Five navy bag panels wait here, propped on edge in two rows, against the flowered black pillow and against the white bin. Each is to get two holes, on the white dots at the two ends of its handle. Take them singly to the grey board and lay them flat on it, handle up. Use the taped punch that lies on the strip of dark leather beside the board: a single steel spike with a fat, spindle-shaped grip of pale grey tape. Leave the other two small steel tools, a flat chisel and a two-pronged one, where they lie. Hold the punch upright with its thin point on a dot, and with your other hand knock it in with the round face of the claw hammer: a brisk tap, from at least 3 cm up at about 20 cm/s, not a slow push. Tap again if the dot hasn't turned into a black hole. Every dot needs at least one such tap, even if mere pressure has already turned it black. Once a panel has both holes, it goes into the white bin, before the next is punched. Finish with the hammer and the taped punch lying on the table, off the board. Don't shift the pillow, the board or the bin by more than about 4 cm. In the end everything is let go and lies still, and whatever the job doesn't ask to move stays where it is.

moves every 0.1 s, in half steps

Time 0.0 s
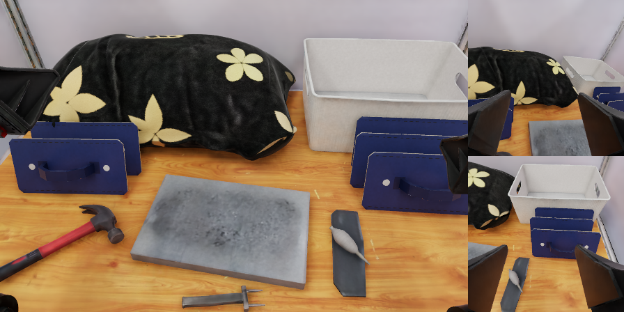C541 R572566333501503600600500499090 L439549345533475591588474461090

R501504504499498494476 L501506504497500505476
R499506506496498489476 L502514510496500509476
R499516514491494475483 L502532522489500518483
R502524522487494464500 L502546534483498530500
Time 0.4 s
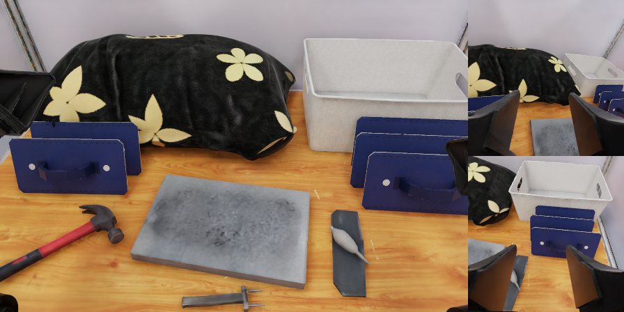C541 R571568334499506600600495501066 L439551347533479592589476462066

R505530528485492454500 L504564542477500539500
R504530530484488448500 L506570542474504546500
R504528530486484446500 L505568536477508549500
R495524529488476445500 L502562530479510549500
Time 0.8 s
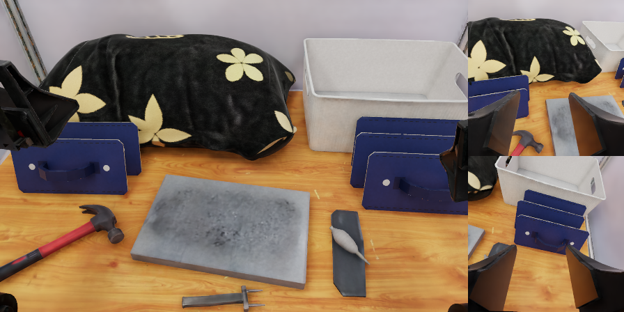C541 R573573337500517599597476504066 L439563354535499594593486466066

R494524532490472445500 L498554523482512548500
R498522531492474445500 L498548521484514546500
R498520533494472444500 L495544517484516546500
R500516535496472444500 L495542515484520544500
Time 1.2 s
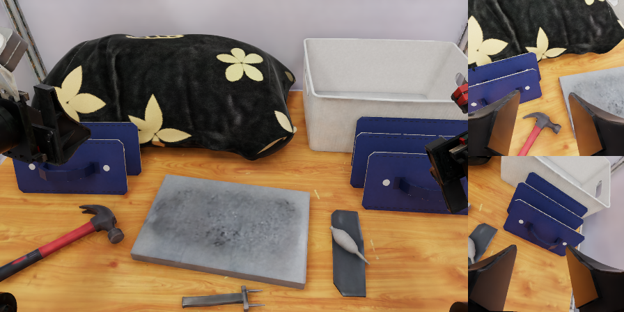C541 R573581342493530595585452521066 L438578358536525590592502462066

R504516534496470444500 L492544512481522542500
R509516535496470446500 L490546510481524540500
R511518535498468445500 L491548506479528539500
R511520535498466445500 L490546502478530537500
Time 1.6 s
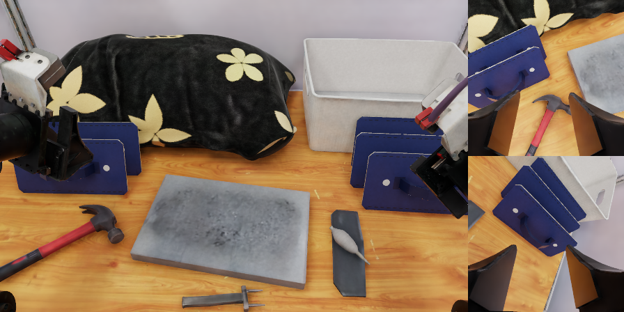C541 R575588346490541591567436536066 L436590360537547580587512453066

R511522535498464447500 L489546498478532533500
R514522534500462447500 L487546494477534531500
R520526533501460449500 L486546488476536525500
R524530532501458449500 L485544485473538521500
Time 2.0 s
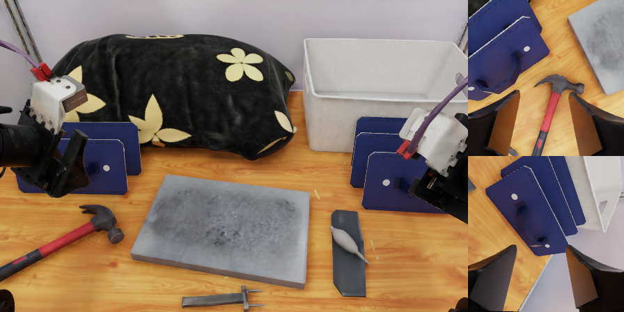C541 R579596349488551585546426550066 L432603359537566565579514440066

R530532529505456450500 L485542476472540513500
R533534526507452450500 L485540472471540507500
R536536520512456455500 L489536472474538501500
R532528516515460463500 L495532472479534496500
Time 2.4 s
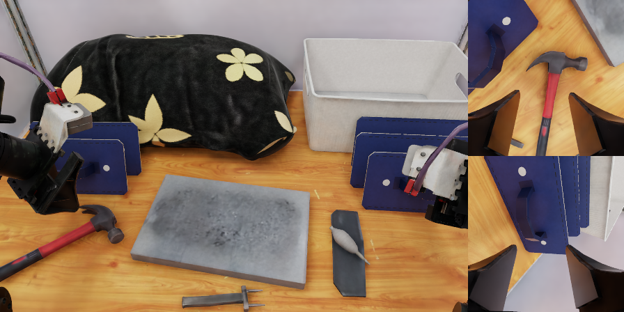C541 R587606351486558581523423559066 L427613355540580545570505428066

R517514515517464470500 L502520477486528492500
R507508515518472478500 L508512486495522493500
R499504514517478485500 L511510494499516492500
R496508511516484489500 L513512495501514492500
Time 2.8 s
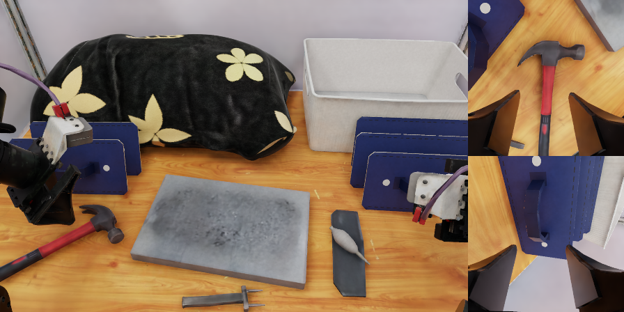C541 R590611351483557580511420559066 L426617352543582537564501423066

R498508509513488492500 L511514496500510490500
R499504508511490494500 L511516496500508490500
R499496508511492496500 L512510498501506492500
R498498509510494498500 L512508500502506491500
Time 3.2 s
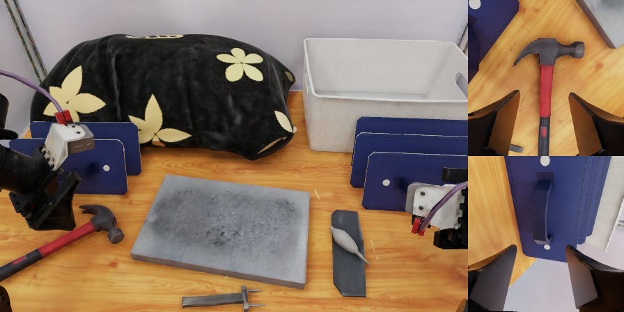C541 R590614352482556581507419558066 L426620352544583535563500422066

R495500507510494498500 L513508502502506491500
R495504505508494499500 L512512500502506491500
R495504505506494501500 L512510500502504491500
R495498505506496501500 L512504500502504491500
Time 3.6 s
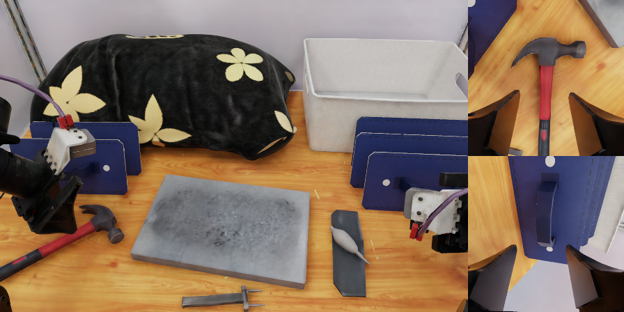C541 R590616352482556581506419558066 L426622351544583535562499422066

R497492505508496501500 L513498502504504491500
R497490505508496501500 L513496502502504491500
R495490505506496501500 L512496500502504491500
R495490505506496501500 L514496499502504491500
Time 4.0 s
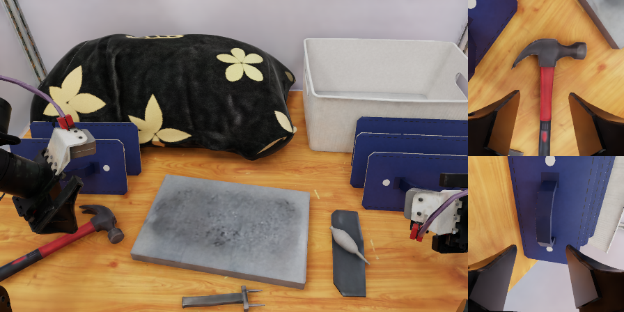C541 R590616352482555581506418557066 L426622352545582535562500421066

R494490503506496501500 L512496500502504491500
R494490503506496501500 L508498499501502494500
R496494501 L504498499
R498496500
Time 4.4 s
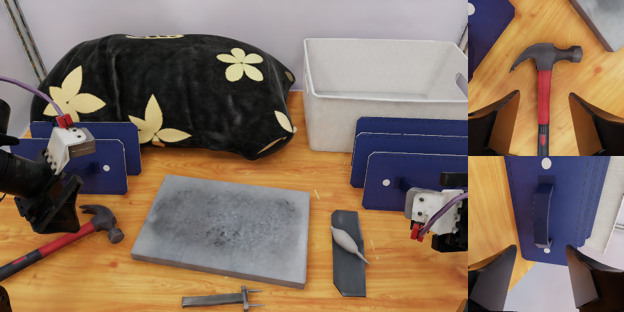C541 R590616352480553582505417555066 L428622352548580535561498421066

hold
hold
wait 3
R501502504 L496506503
R500504510 L495510505
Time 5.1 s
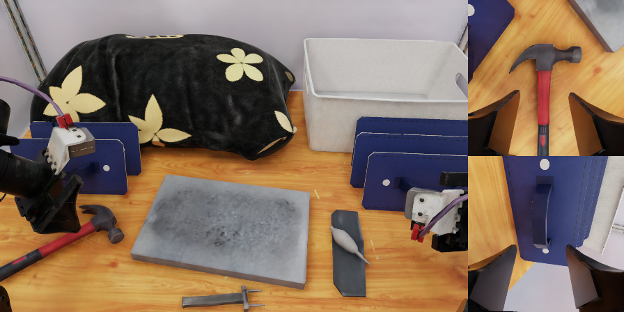C541 R590615353480553583505416554066 L428622352548580535561498421066

R498512523498500498500 L493528507
R498518531 L492538512
R501518528497504496500 L494534511
R508516523497508496500 L496528513504498501500
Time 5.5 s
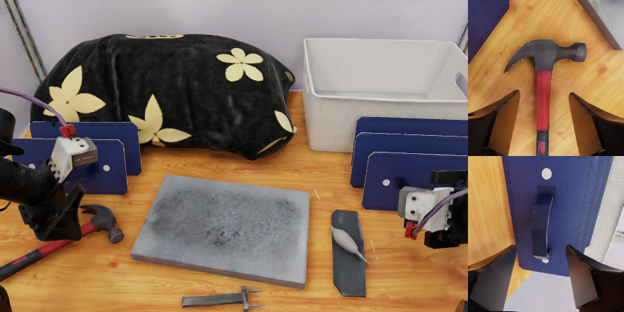C541 R588618356477554581503417556066 L427628352548581533561496421066

R512512520499510496500 L499520514507498503500
R512506522501508496500 L500522510506498501500
R510512519500508498500 L499520508
R509512517500508498500 L499520508
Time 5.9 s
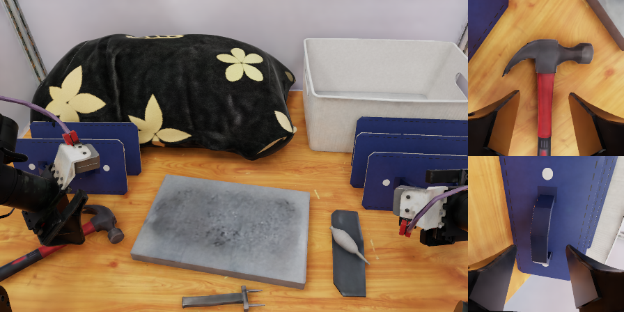C541 R588619359479554582502417555066 L427631352548581534561497421066

R508506513500506498500 L499512508
R506508511500506500500 L501512508
R506510511500506500500 L503512506
R506512509498506500500 L505512503
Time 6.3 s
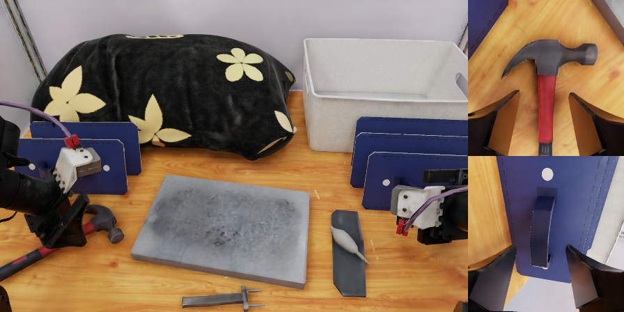C541 R588620360479553582502416554066 L427633352548580535561498421066

R505510507498506500500 L504508501
R507502505498506498500 L503504504
R505502503498506498500 L501500504
R504504501
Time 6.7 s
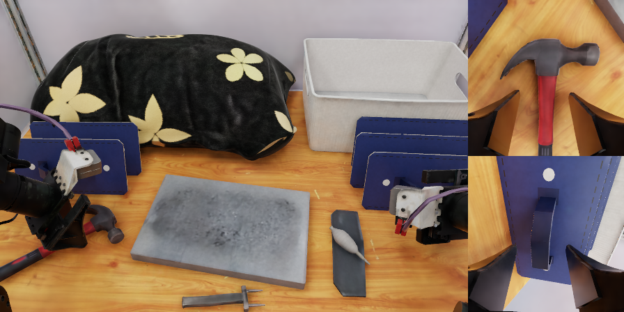C541 R588621360480553582502416555066 L427634352548580536561499421066

R504504501
R506502501
R504502501
hold
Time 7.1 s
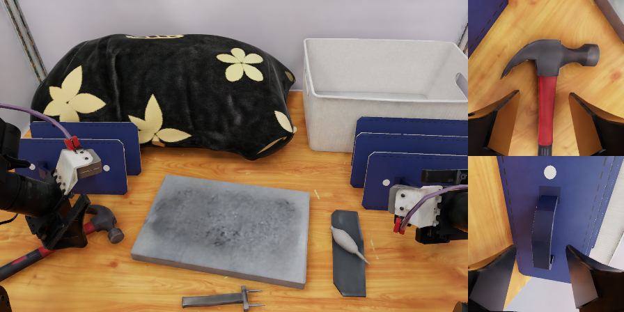C541 R589622360482554582503417556066 L427634352548580536562498422066

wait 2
R500496502
R500496502
R500496502
R500496502
R500496502
hold
R500496502
hold
R500496502
hold
R498496502
R498496502
R498496502
hold
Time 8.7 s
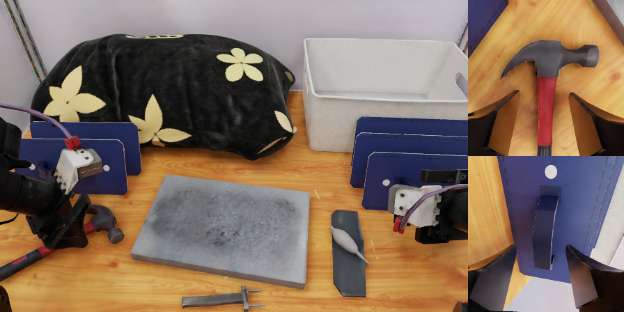C541 R589622360482555582503417556066 L427634353548580536562498422066

hold
hold
hold
hold
R498500500500500500460 L500500500500500500460
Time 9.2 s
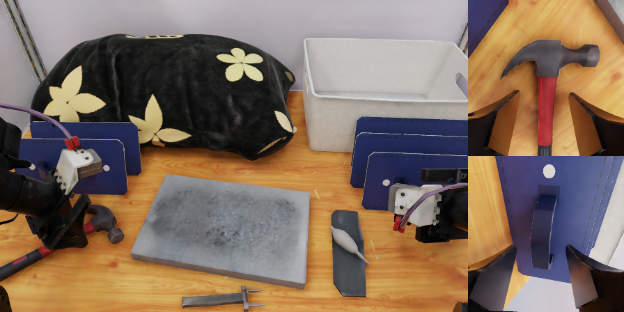C541 R589621361482554582503417556066 L427634352548580536562498422066

R498502500500500500460 L500500500500500500460
R498500500500500500460 L500500500500500500460
R500500500500500500472 L500500502500500502472
R500500500500500500477 L499500504502500502477
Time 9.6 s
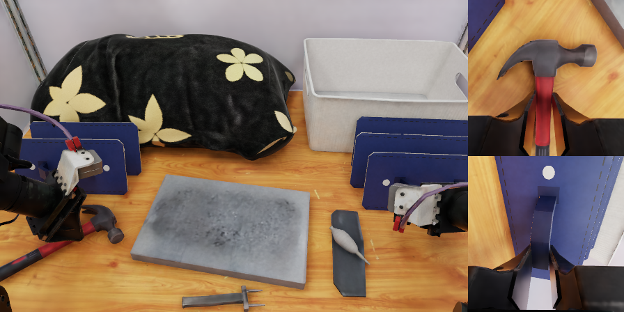C541 R589621361482554582503417556021 L427634352548580535562497422022

R500502498500500500480 L497500505502500502478
R500502498500500500480 L497500505502500502478
R500502498500500500480 L497500505502500502478
R501490496498500500490 L497500505
R501478492496500501490 L497500505
R500464488492500501490 L497500505
R500454490492500501490 L497500505
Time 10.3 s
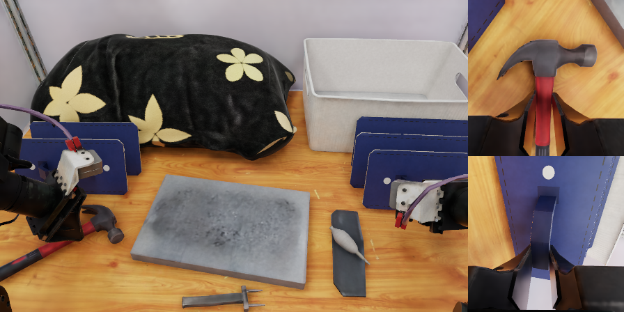C541 R589618360481555581503418557021 L427634352548580535562497422022

R500458488490500502490 L497500505
R499474484488500502490 L497500505
R499488482486502503490 L497500505
R499494486490502502490 L497500505
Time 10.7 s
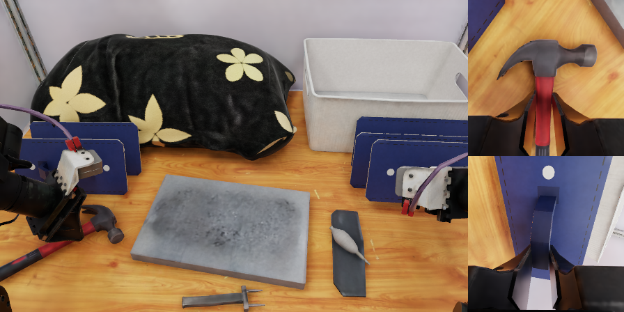C541 R588613359480558579504420560021 L427634352548580535562497422022

R502490489492502499490 L497500505
R504486491494502499490 L497500505
R507478493 L497500505
R507474493 L497500505
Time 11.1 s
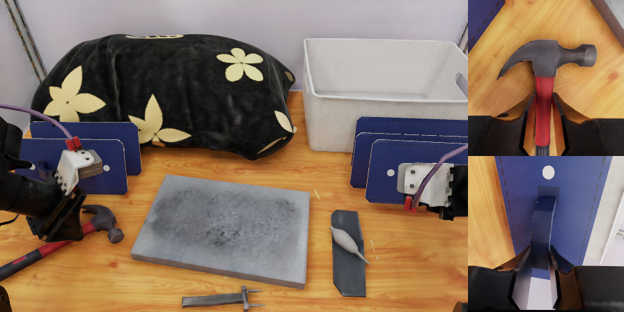C541 R588611358479560577505422562021 L427634352548580535562497422022

R507480495 L497500505
R507488495 L497500505
R509492496 L497500505
R510494498 L497500505
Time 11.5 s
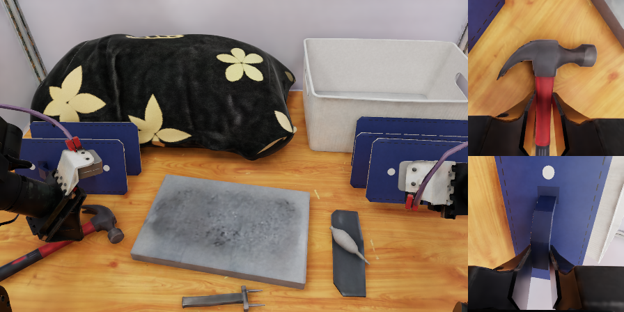C541 R587610357479561577505423563021 L427634352548580535562497422022

R510492500 L497500505
R510490500 L497500505
R510490500 L497500505
R508492501 L497500505
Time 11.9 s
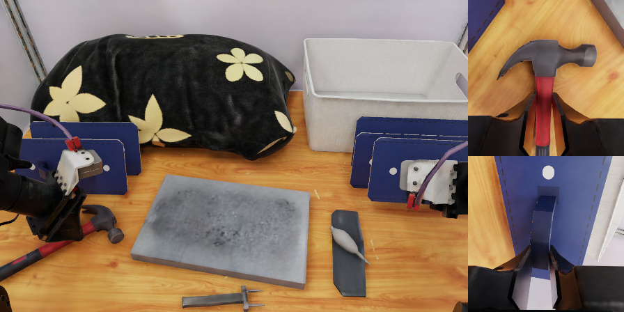C541 R588609357480561577505422563021 L427634352548580535562497422022

R504496501 L497500505
L497500505
L497500505
L497500505
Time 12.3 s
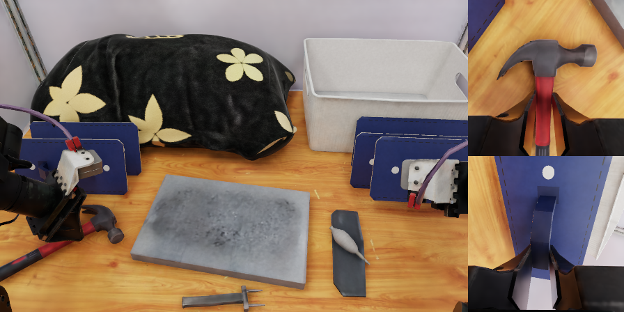C541 R589609357481561577505422562021 L427634352548580535562497422022

L497500505
L497500505
R488498500494500501490 L499488504505500503490
R480498500490500502490 L501476506507502503490
R459494497482502503490 L503448506513504506490
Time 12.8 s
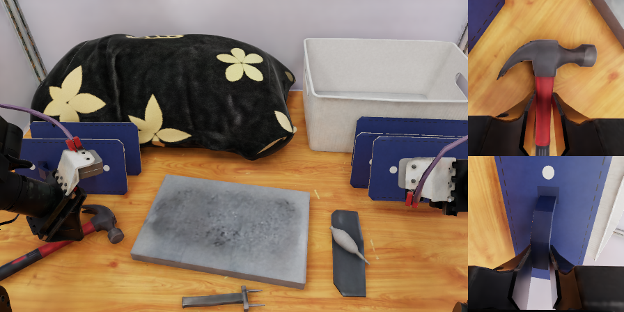C541 R588609358481562576503423563021 L427634352548580535562497422022

R442496493472506505490 L507418505520506507490
R453500488475508507490 L508418509519506503490
R459504485473514507490 L512400518525508502490
R466510480469518508490 L513390524527508501490
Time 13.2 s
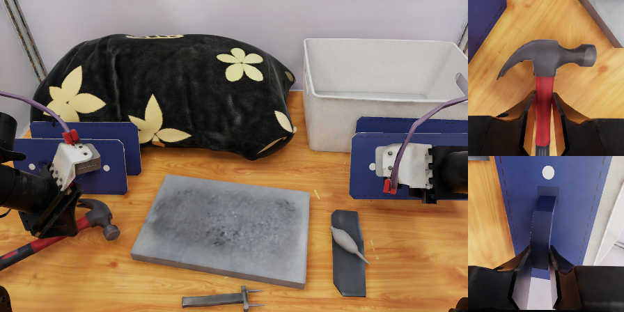C541 R578606358478568570501428570021 L427628350545581537561503421022

R460510483467516506490 L517386523529510501490
R444506486465514507490 L517376523535512502490
R444508484460518505490 L517372523537514501490
R458512481466518504490 L514394520531512502490
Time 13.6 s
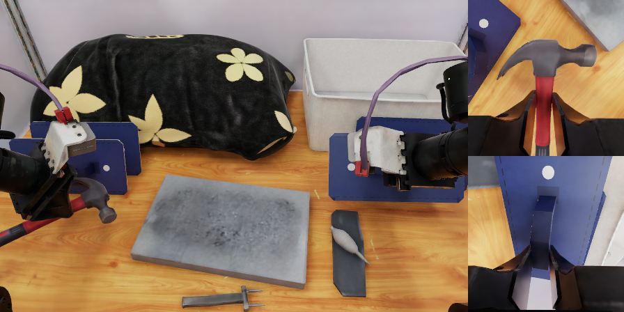C541 R567604358477577559502440580021 L429614351544578544557513419022

R456510480464518505490 L510402522535514504490
R451508479462520503490 L509410525542516504490
R433504480456518504490 L504416530550518507490
R421502480454516504490 L501414538559520509490
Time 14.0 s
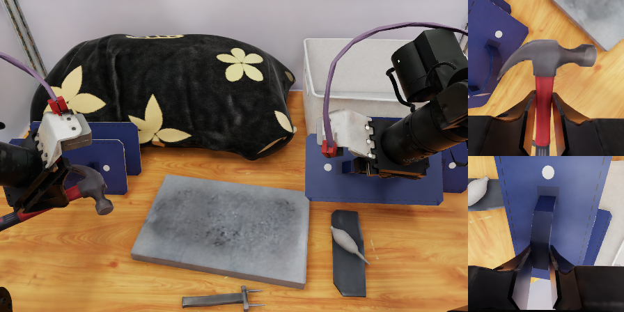C541 R556602358477585547505453588021 L429607351544575549552524418022

R427508477454520503490 L502418542563522509490
R430512474454520503490 L502424544565526508490
R430520474457518500490 L502430544565526508490
R430526476461516499490 L506430544565528508490
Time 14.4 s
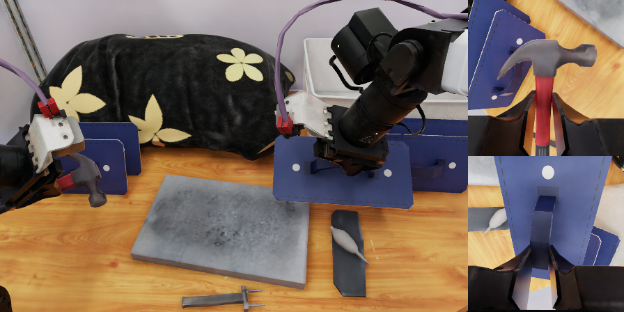C541 R542602357476592531509470595021 L427604353543568559544542420022

R427530477463516499490 L510424545569530508490
R425530481465514500490 L511416547571532507490
R424530484465514500490 L511412547573532509490
R422530484467512500490 L511408549575532510490
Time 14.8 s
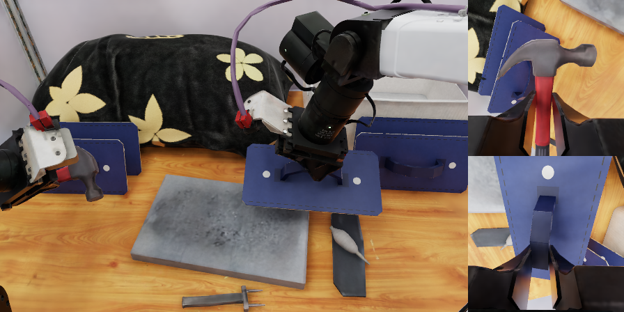C541 R529604358477595520512483598021 L426601355546558567535558426022

R419530480466512502490 L513408546575534510490
R419530479466510502490 L512406543577534510490
R419528479464510503490 L512402543578534512490
R419528479464508501490 L513398538580536514490
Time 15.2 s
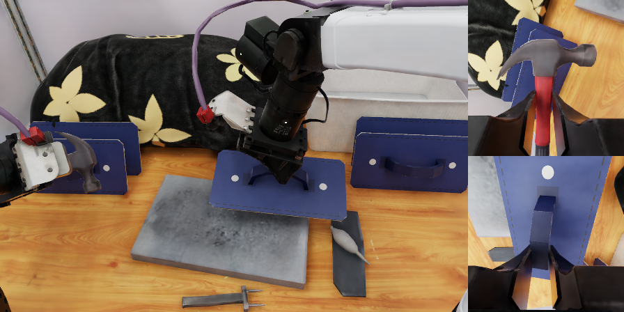C541 R515607359475596510515494599021 L425599359550545574527573437022

R418528477464508501490 L517394536580536516490
R420530472461508499490 L514392534581536518490
R425532469461508499490 L516392530581536520490
R433532470463508499490 L515392526579536520490
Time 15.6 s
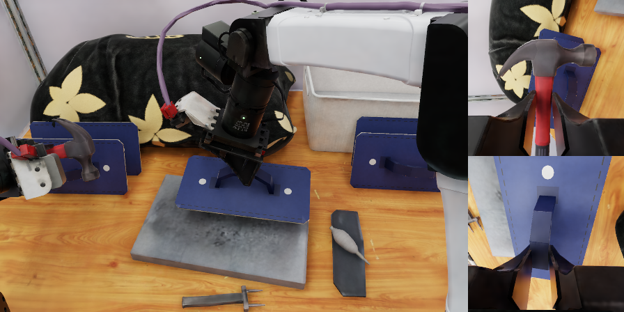C541 R502610360473596500516504599021 L425595362554533577520584450022

R459528467469506496490 L516400519568530518490
R476534468473506495490 L515402517566530518490
R488538470477504494490 L515406515564530519490
R491536473481504495490 L512416512558526518490
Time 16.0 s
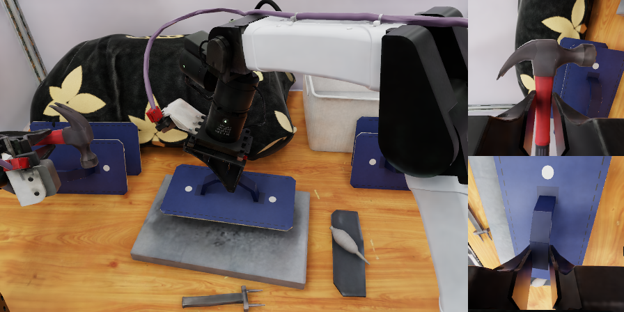C541 R495614360473596493518513598021 L425590365560518578513594468022

R496538476483502495490 L510420508554524518490
R498536478487502496490 L513420504552522519490
R498534480487502498490 L512420500550520519490
R499538482489502498490 L512426500546518518490
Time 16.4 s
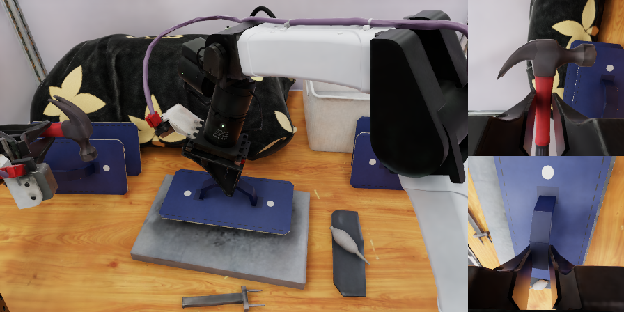C541 R494616360473596491518514597021 L425588367564512576510597477022

R502544479487502496490 L510434498542516517490
R506548479487502494490 L508438499537514515490
R506548479487502494490 L506442497537514513490
R508544478487502494490 L506444497533512512490
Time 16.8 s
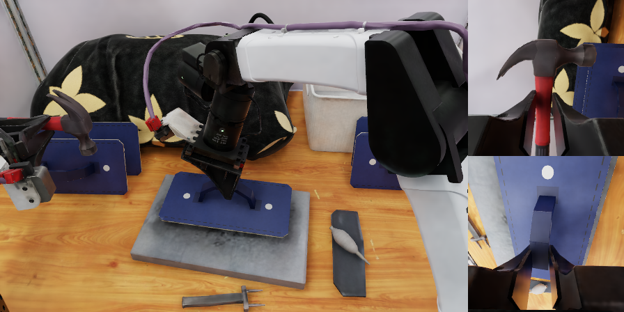C541 R494619360472596491518514597021 L425585368567506574506599486022

R508538478487502494490 L505448495528510511490
R508532476487502496490 L507450493525508512490
R508530476487502496490 L505452493525506512490
R510530476487502494490 L503456493522504510490
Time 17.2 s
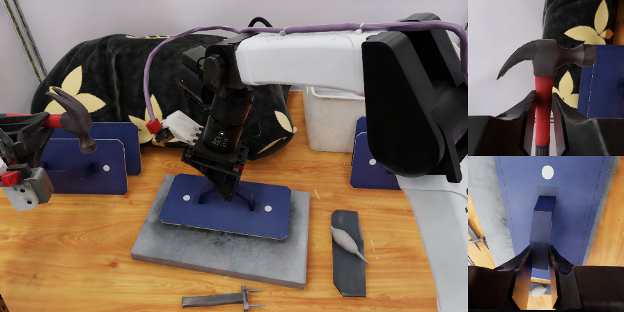C541 R494620360472596491518514597021 L425583368569504573505599490022

R510526476487502494490 L503458495520504510490
R508522480489502496490 L503468495516502509490
R507518484491502496490 L502478498509500506490
R504508489 L498486502505498503490
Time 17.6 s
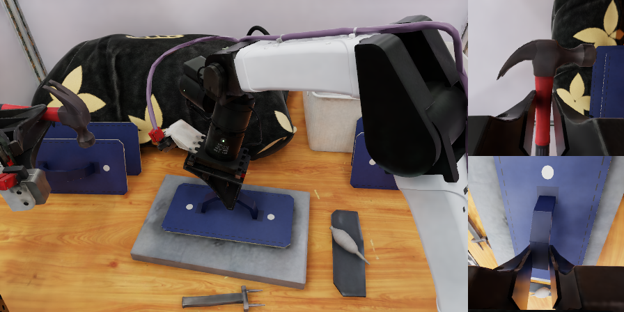C541 R495623358474596487519518596021 L426579367570501571502600497022

R501502496 L495492505
L495496505
L495494505
L495496505
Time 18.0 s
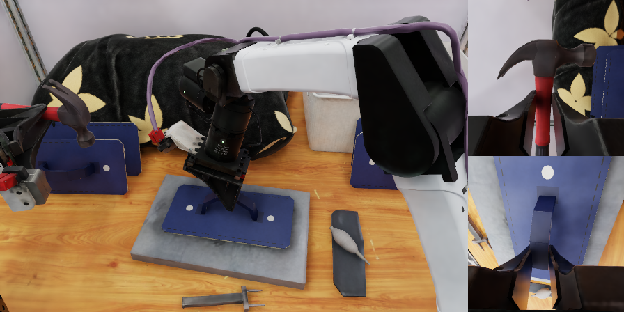C541 R495623357474596487520519596021 L426579367570501571502600498022

R502498498500498500540 L495496505
R502498498500498500540 L495496505
R502498498500498500540 L497498505
R502498498500498500509 L497502505
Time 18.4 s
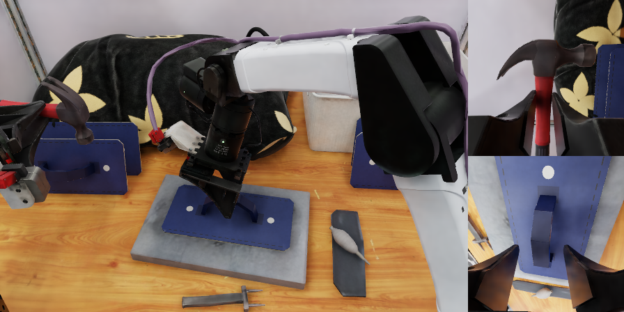C541 R494623357474596486520519596062 L426578367570500572501600499022

R502498500500500500505 L498504502
L500506502
L500502500
hold
